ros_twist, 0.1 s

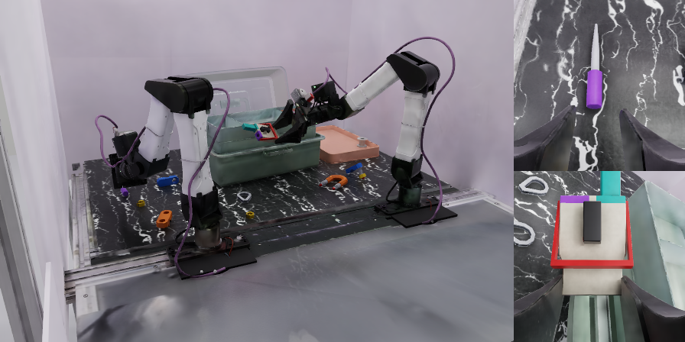R 302 -12 177, 7 98 -18, 84 3 54, 49. L 369 450 61, 94 7 -35, 7 -100 0, 41. Camera -919 553 583, 86 -35 -37, -38 -93 0

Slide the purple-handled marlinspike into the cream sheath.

right_twist: {linear: {x: 0.000, y: 0.000, z: 0.000}, angular: {x: 0.00, y: 0.00, z: 0.00}}
right_gripper: {position: 0.005}
left_twist: {linear: {x: 0.000, y: 0.000, z: 0.000}, angular: {x: 0.00, y: 0.00, z: 0.00}}
left_gripper: {position: 0.041}
